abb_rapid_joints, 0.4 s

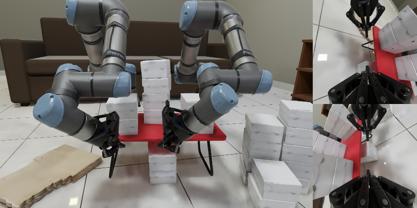R joints -92 -135 -84 -92 121 -89, 532 -259 214, -54 54 -65, 75 -4 -66, 0. L joints -98 -136 -81 -85 57 85, 544 -114 216, -50 -48 -72, -83 5 55, 1. Camera 1203 -216 569, -95 12 -28, 12 99 1
T_ROB_R: MoveAbsJ [-91.7,-134.8,-83.9,-92.2,121.5,-89.4], vmax, fine, tool0;
T_ROB_R: g_MoveTo 0.2;
T_ROB_L: MoveAbsJ [-98.4,-135.9,-80.5,-84.6,57.0,84.6], vmax, fine, tool0;
T_ROB_L: g_MoveTo 0.6;

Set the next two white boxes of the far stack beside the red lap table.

T_ROB_R: MoveAbsJ [-94.1,-131.5,-84.8,-93.7,120.7,-91.8], vmax, fine, tool0;
T_ROB_R: g_MoveTo 0.0;
T_ROB_L: MoveAbsJ [-99.3,-133.1,-81.3,-85.4,55.9,83.5], vmax, fine, tool0;
T_ROB_L: g_MoveTo 0.4;
